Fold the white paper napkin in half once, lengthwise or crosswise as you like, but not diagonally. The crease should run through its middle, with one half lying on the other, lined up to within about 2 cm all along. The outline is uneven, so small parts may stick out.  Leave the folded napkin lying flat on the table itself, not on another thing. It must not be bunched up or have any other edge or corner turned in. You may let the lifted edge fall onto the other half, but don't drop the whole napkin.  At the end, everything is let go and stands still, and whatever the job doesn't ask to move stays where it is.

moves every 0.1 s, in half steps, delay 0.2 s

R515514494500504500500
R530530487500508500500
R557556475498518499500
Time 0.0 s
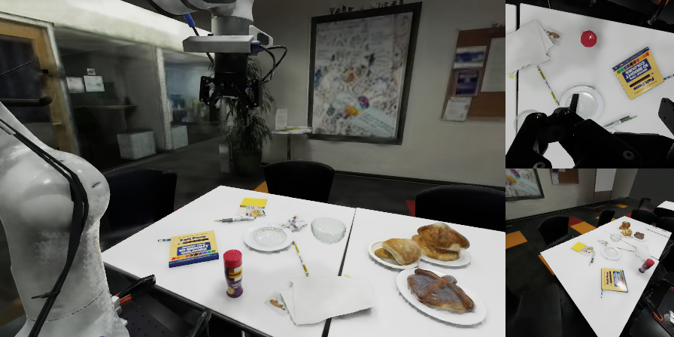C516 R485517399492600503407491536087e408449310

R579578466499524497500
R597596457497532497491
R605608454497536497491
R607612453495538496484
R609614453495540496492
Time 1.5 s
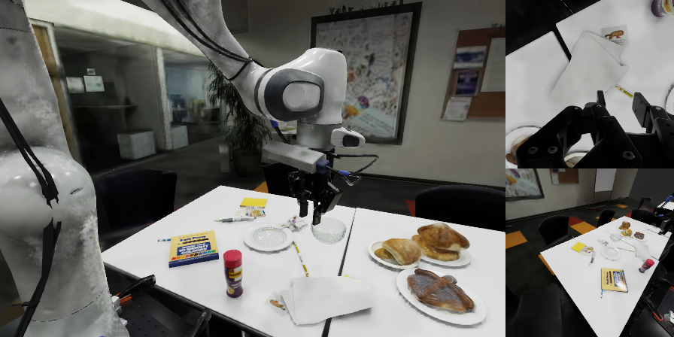C516 R532570377496600504447495585035e437447338

R602612468492554497500
R593604471495550496500
R577582478495542496500
R565564484497538497500
R550544490499528497500
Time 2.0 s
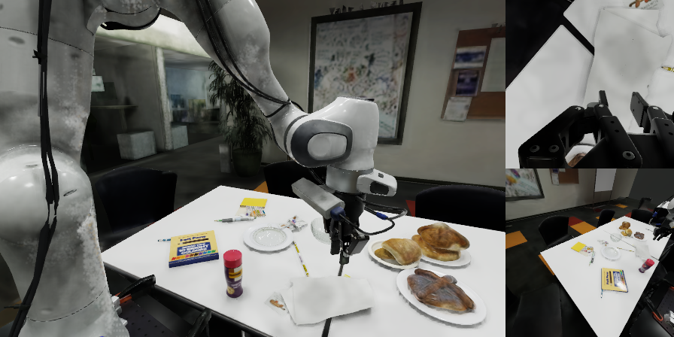C516 R548591370498600501477499597033e455455353

R538528494499522497500
R528514499501514498500
R519506500501510498500
R514500503501506498500
R512498502
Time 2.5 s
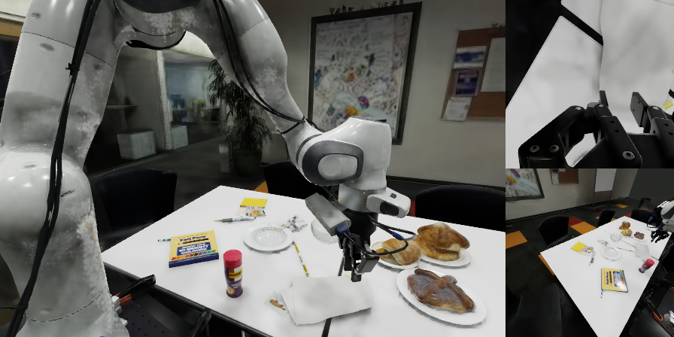C516 R554599368499600499491501600033e462461358

R510498501
R510498501
R508500501
R506500500
hold
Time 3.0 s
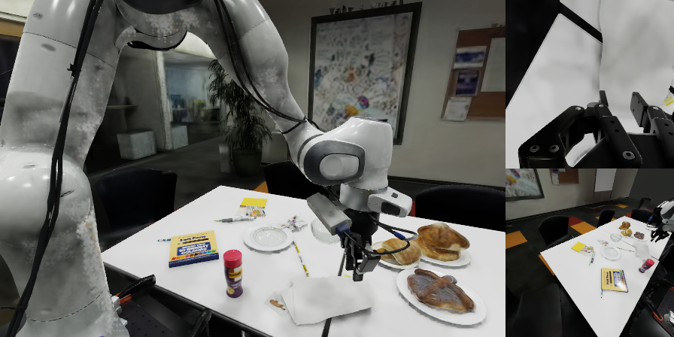C516 R555599368500600499493500600033e463461358

hold
hold
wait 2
R498530493
R499558485
R498582474
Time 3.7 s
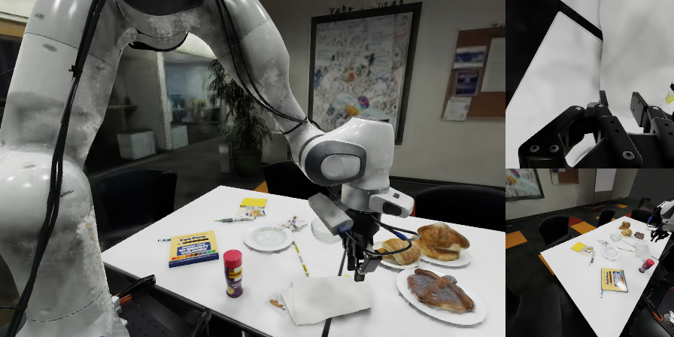C516 R556599368500600500494500600033e464462359

R498592474
R499588478
R501574485
R505558493500494500500
R506544496500494500500
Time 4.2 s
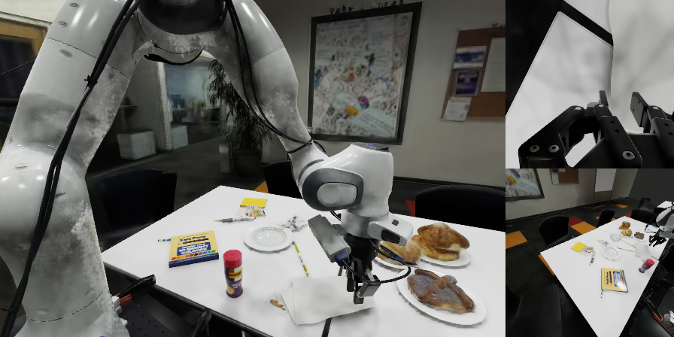C516 R555613365500600500496500600033e470467361

R505530498502494501500
R505524498502494501500
R505520498503494499500
R505518498501494498500
R503518497501494498500
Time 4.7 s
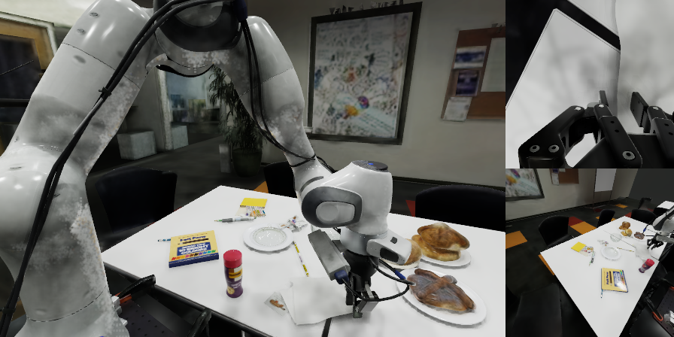C516 R555621364499600500496500600033e474472362

R501518498500494500500
R501518498500494500500
R503512499500494500500
R503506497500494500500
R503502497501494498500
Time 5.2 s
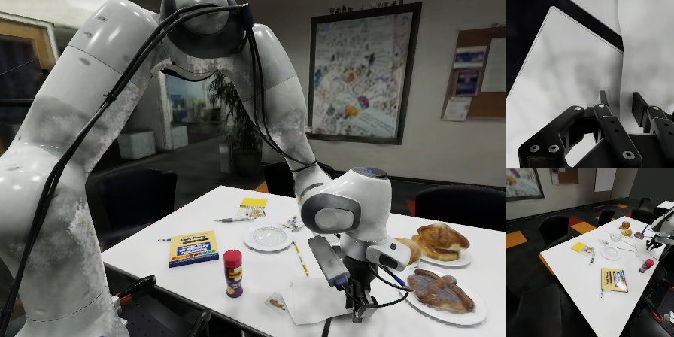C516 R555624364499600499496500600033e476474363

R503498497501494498500
R501498498502494501500
R499498497502494501500
hold
hold
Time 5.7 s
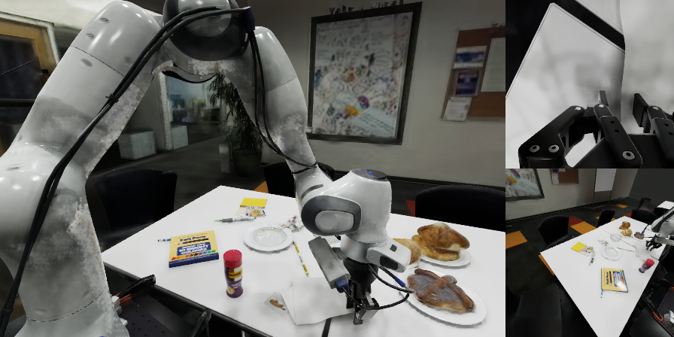C516 R556625364500600499495500600033e477475363

hold
hold
hold
hold
hold
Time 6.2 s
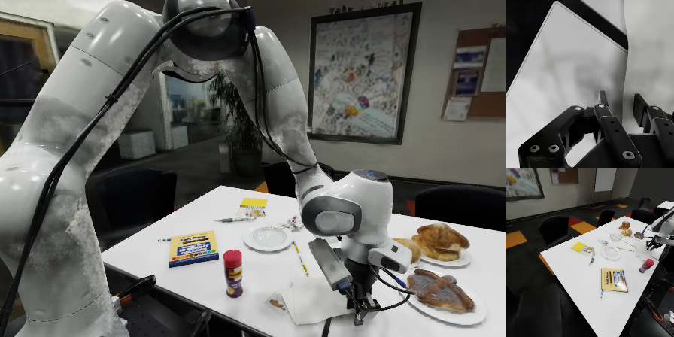C516 R556625364500600500493500600033e477475363

hold
R499494502500500500494
R500490500500500500494
R500490500500500500468
R498490499500500500473
R498492499500500500475
R496492499500500500485
R496492499500500500491
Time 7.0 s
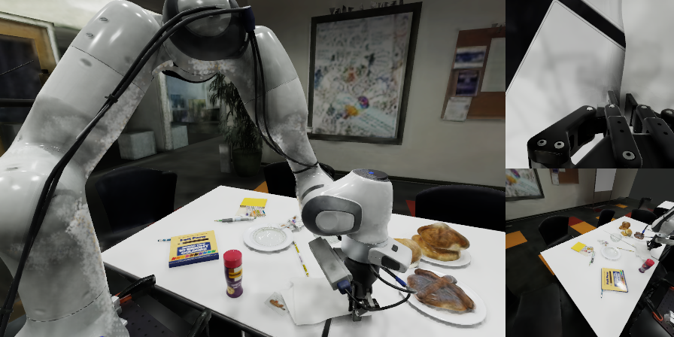C516 R556625364500600500493500600012e477475363

R496492499500500500491
R496494499499500502491
R494494498
R492498497
R495498496
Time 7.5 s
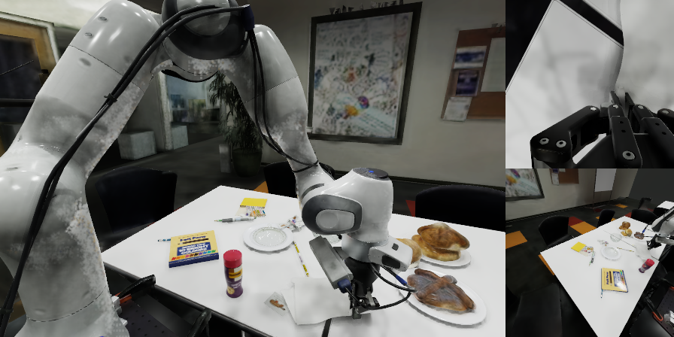C516 R556624364500600500493500600009e477475362

R495500496
R501490490
R506480483
R515466476
R521456469
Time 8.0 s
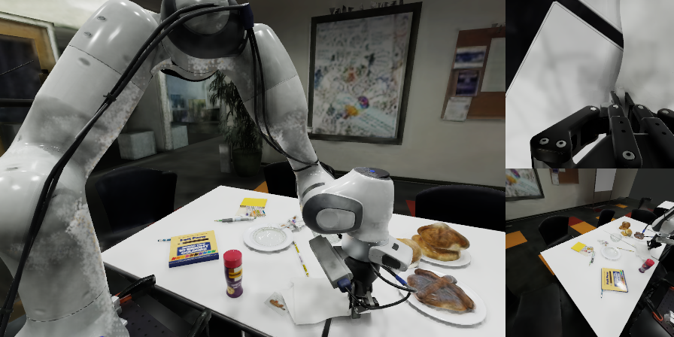C516 R556624364499600501494499600009e476474362

R524448474494498498491
R524442481490498499491
R518440496484498499491
R515440512477500498491
R512448534467502497491
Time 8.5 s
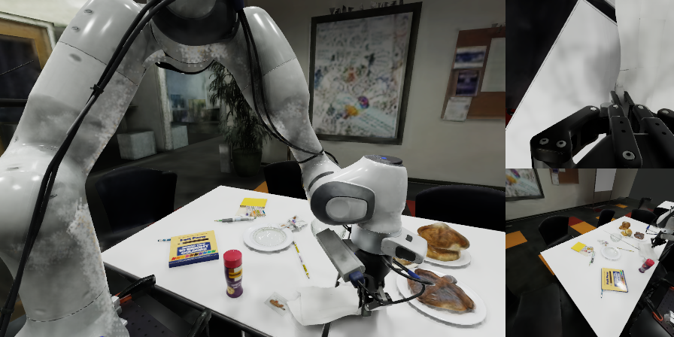C516 R559615358499600498493502600009e473471361

R511458548459502496491
R511476559453502496491
R513492561449502495491
R519510555443502493491
R526522547439502492491
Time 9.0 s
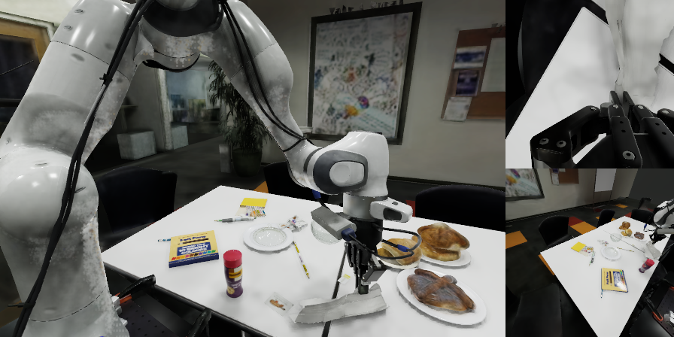C516 R558605364499598479492521597009e466469369

R532532541437500491491
R536534536438500489491
R538536532438498489491
R538538532436498489491
R538540536436498489491
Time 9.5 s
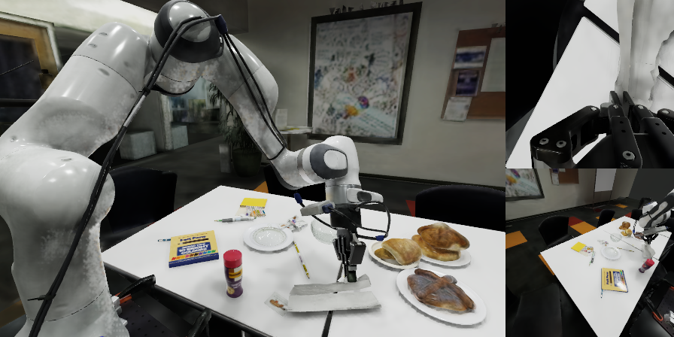C516 R556607373498586448492551585009e463480385

R538544543438496489491
R537548553449496489491
R534548556462494489491
R532542547474494491491
R527538543484496492491
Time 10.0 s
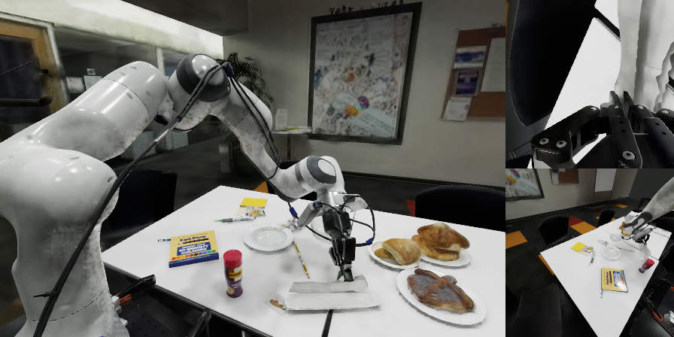C516 R556612378499564424493576564009e463499398

R525534538490496492491
R521532537494498494491
R516534533498498495491
R513534530
R511538529
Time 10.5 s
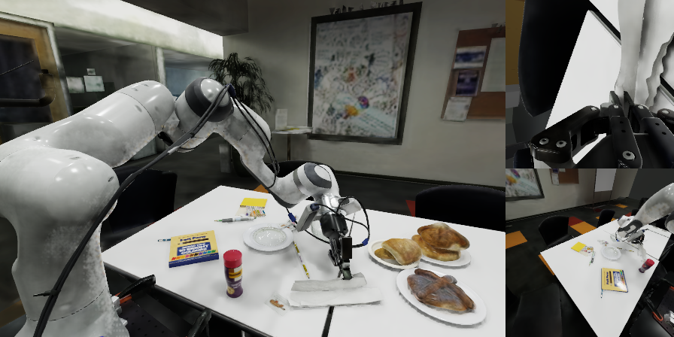C516 R558615384501558418493582557009e464510401

R507540530
R506544532
R503544528
R502540526
R501538522
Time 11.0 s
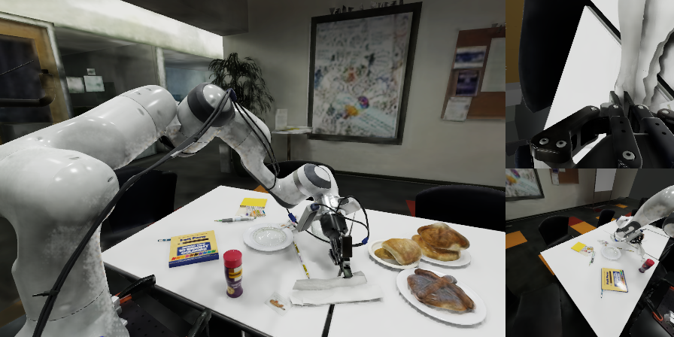C516 R560616386502557418493582556009e465513401

R502534520
R500534519
R500534519
R499530515
R501522511
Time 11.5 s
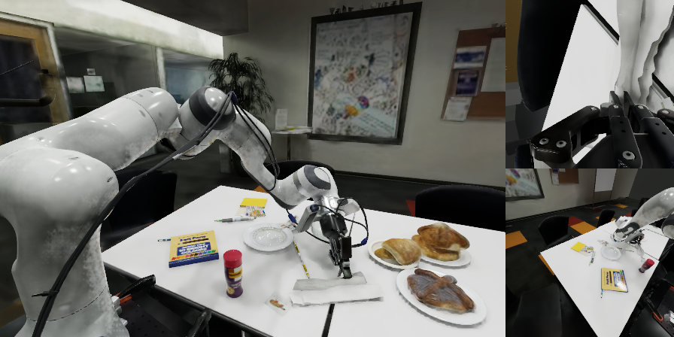C516 R560618387503557418494582557009e465515401

R502512505
R501506503
hold
hold
R500494500
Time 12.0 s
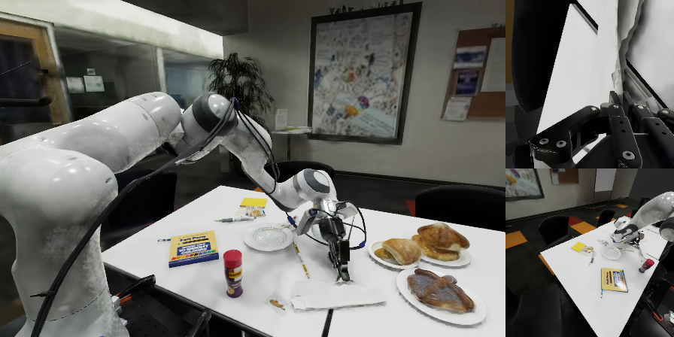C516 R560621389502557418494582557009e466518401

R499494502
R499494502
R500496500
R500496500
R498496499
R498496499
R498496499
R498496499
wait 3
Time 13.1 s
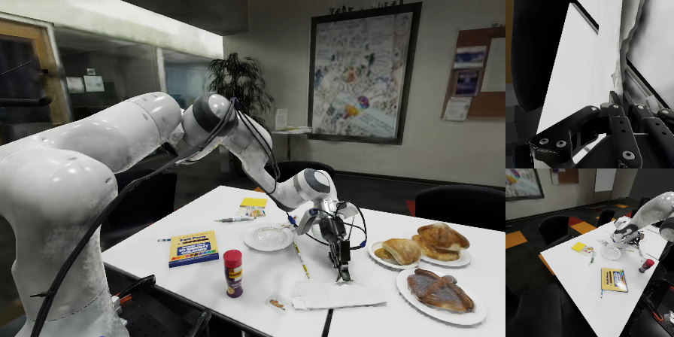C516 R560621389503557418495582557009e466518401

hold
hold
hold
hold
hold
hold
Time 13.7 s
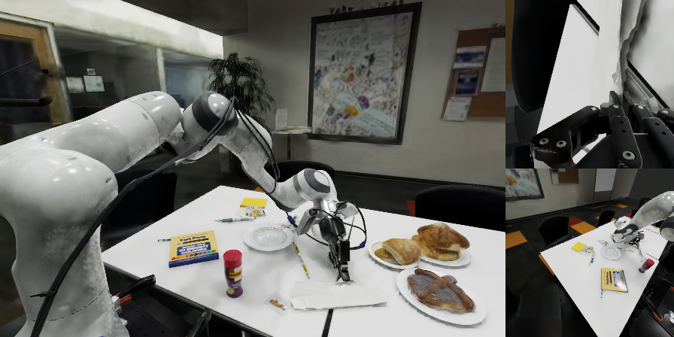C516 R560621389502557418495582557009e466517401

hold
hold
R503500499498500499514
R503500499498500499512
R503498499498500499512
hold
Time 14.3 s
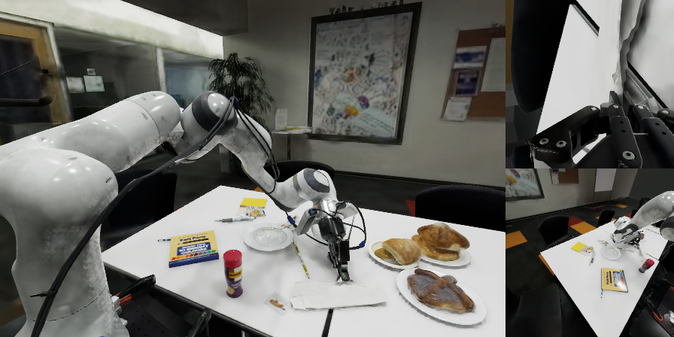C516 R559621389502558418494582557013e466517401

hold
hold
hold
hold
hold
